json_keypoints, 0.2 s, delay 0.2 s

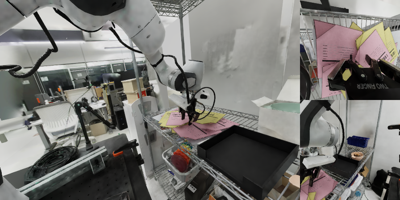R 688 216 37, -2 26 -96, -4 96 26, 56. Camera 308 -266 342, 32 92 -23, 92 -36 -16
{"arm": {"points": [689.7, 184.6, 152.6, 689.6, 179.6, 26.9, 686.1, 252.9, 47.0]}}

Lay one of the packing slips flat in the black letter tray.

{"arm": {"points": [692.1, 184.3, 153.2, 691.8, 178.1, 27.4, 688.3, 251.6, 46.9]}}
